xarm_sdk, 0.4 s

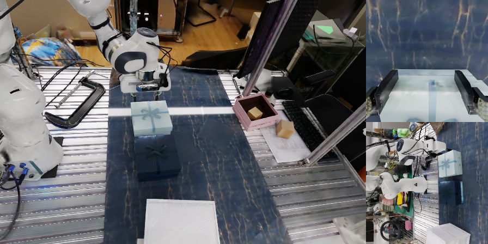R 385 214 61, 0 0 -100, 100 7 0, 81. Camera 317 -508 773, 22 63 -74, 97 -17 15
arm.set_servo_cartesian([385.2, 214.3, 61.2, 179.9, 0.1, 94.0])
arm.set_gripper_position(842)

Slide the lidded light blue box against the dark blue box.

arm.set_servo_cartesian([387.7, 191.8, 56.3, 179.7, 0.3, 92.9])
arm.set_gripper_position(847)
